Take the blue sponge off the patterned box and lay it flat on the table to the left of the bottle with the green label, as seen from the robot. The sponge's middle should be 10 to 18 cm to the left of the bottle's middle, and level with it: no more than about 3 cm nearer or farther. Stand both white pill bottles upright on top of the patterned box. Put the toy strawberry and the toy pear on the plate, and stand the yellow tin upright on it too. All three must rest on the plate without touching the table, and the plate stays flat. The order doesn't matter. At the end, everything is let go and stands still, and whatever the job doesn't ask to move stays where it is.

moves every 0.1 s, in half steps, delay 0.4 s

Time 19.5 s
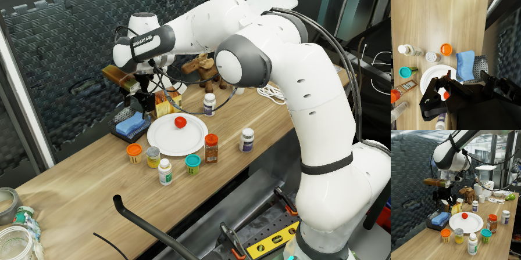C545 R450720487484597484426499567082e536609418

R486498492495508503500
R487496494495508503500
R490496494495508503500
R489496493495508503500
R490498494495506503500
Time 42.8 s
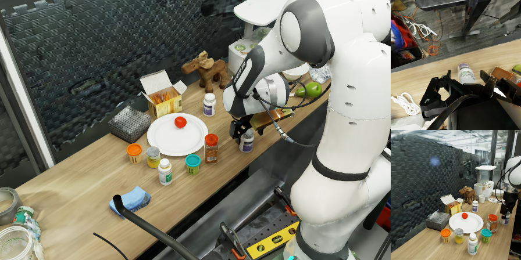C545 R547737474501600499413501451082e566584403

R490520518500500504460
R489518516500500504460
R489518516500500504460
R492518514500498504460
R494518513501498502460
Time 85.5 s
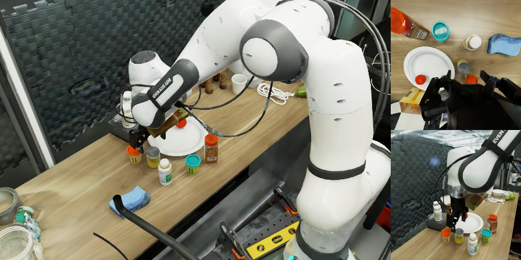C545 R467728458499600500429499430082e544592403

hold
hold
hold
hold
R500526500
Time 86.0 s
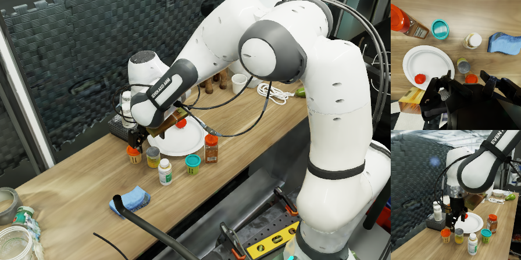C545 R466728458499600500429499430082e544593404

R498554501
R498568504
R492572510
R489558513
R490544515
R490528515505500501500
R492518514507498503500
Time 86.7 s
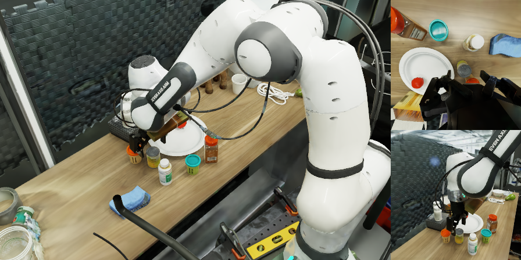C545 R467734457500600498429499430082e542595406

R492510514508498502460
R494508513508498502460
R495506512508498502460
R495504512508498502460
R497504514508500502460
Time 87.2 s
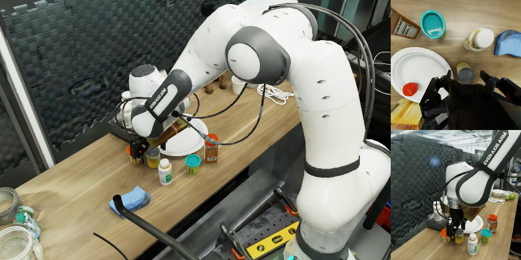C545 R466741457500600496428498430081e539599409

R498504513507500503460
R499504510505500501460
R501504509505500501460
R507474500504500500460
R515444494
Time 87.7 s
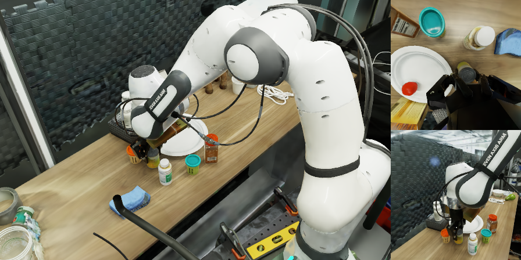C545 R466741458500600497428498430044e539599409

R515400491
R516360488
R522376482
R522410475
R524450470
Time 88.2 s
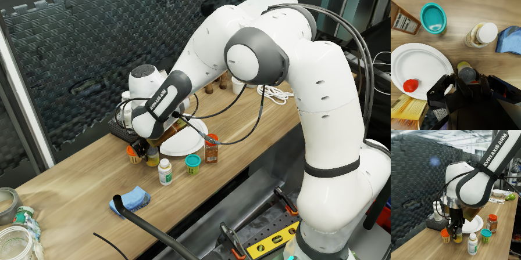C545 R465739460499600500429499430043e539598408

R521480469493502497490
R519492470492502498490
R517490474492502498490
R513486478495502499490
R508484486
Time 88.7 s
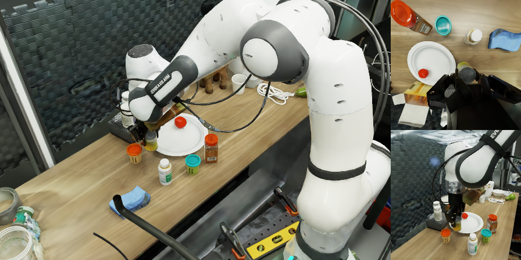C545 R465724461498600503429501429043e545592403

R506486494
R504492500
hold
R501504502
R498506501
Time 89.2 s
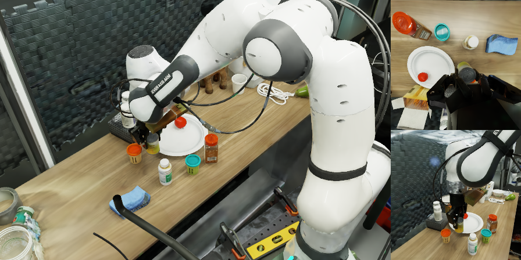C545 R467723458500600500429500430043e546591402

R496504500
R495504503
R495504503
R495504503
R495504503
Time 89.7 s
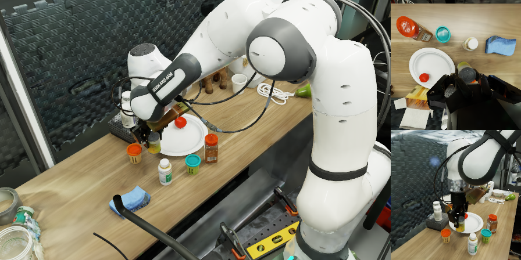C545 R468722457500600500428500430043e547590401

R495504503
R495504503
R495504503
R495504503
R495504503
R495502503
R496500505
R496500505
R497500502
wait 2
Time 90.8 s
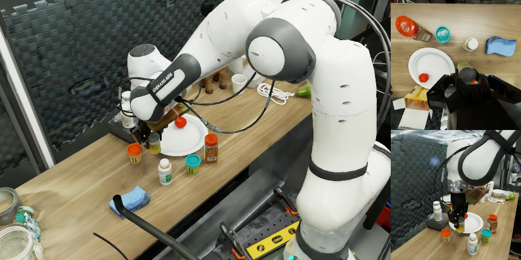C545 R468723457500600499429500430043e546590401

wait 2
R504502519500516500490
R510506536500530500490
R513510553500544500490
R515512561500552500490
R513514562500556500490
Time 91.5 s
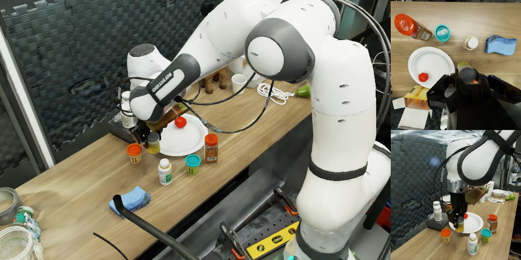C545 R467723458500600500428499430043e546590402

R511514561500556500490
R511514561499558498490
R511514561499558498490
R512514560499558498490
R511514558499556498490
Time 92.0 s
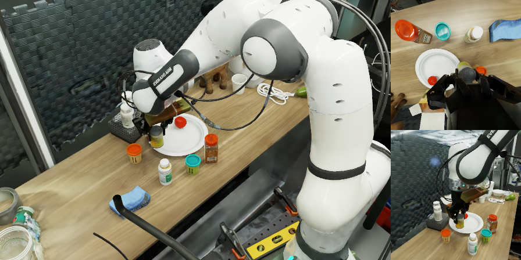C545 R470724467499600500413499450043e545592404

R512514556498556497490
R512514556498558497490
R512518556498558497490
R513520553497558495490
R513528548497554495490
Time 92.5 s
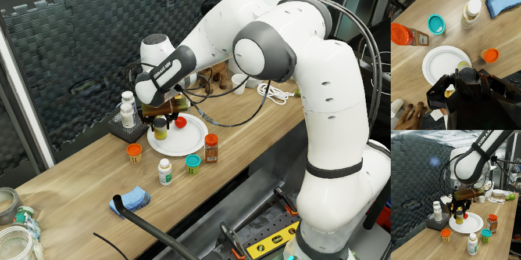C545 R472726478498600501402498481043e543596409

R511530542497546495490
R508528533497538495490
R505530520497526495490
R503528512497516495490
R501526506497510495490
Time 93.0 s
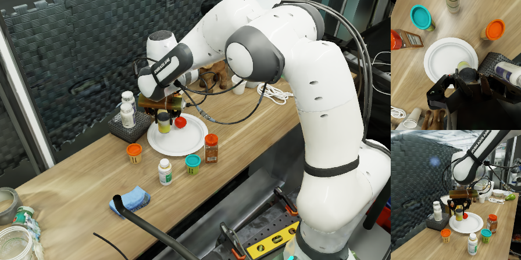C545 R474730489497600502401497513043e541601413

R502522503498508497490
R502520503498508497490
R502518503498506497490
R502518503501506497490
R502514503501506497490
